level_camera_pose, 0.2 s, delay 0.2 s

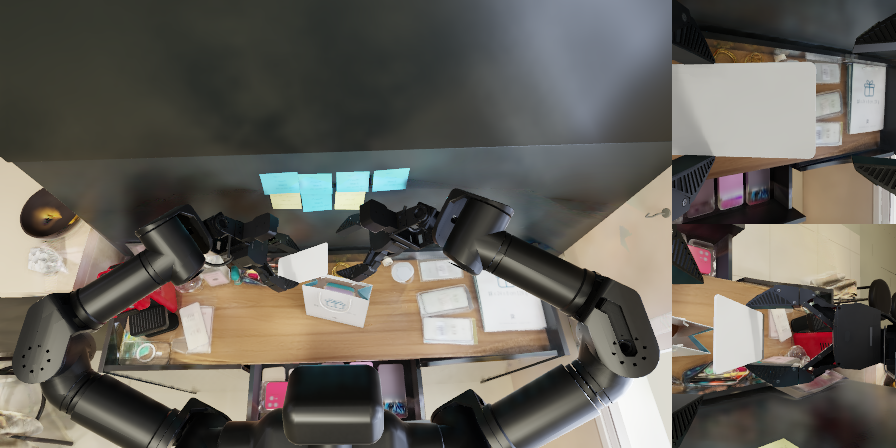R -9 853 357, -71 71 -1, -1 0 100, 93. L -115 925 351, 60 80 0, 0 -1 -100, 80. Camera 1255, -2 89 46, 100 2 0
R498713339429571499499500600093 L471731338560580500500499400080

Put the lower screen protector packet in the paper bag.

R498713339429571499499500600094 L477727339560580500501499400069
